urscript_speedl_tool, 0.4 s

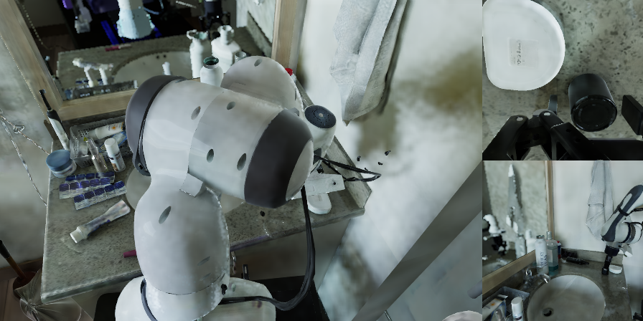R 157 823 619, -4 98 18, -97 0 -22, 67. Camera 853, 1 75 66, 100 -1 0

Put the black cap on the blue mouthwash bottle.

speedl(in_tool([0.000, -0.001, -0.001, 0.00, 0.00, 0.00]), a=5)
rq_move(58)
